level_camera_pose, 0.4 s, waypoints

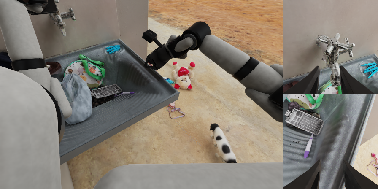R 27 354 529, -57 70 42, 58 -1 81, 33. L -345 136 582, -24 35 91, 97 0 25, 30. Base. Camera 420, -1 72 69, 100 1 0
R507588382443570542558499581033 L414534395476535591597500525030 B500500500

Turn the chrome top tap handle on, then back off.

R512586385442568545561499579034 L413534395476535591597500525030 B500500501
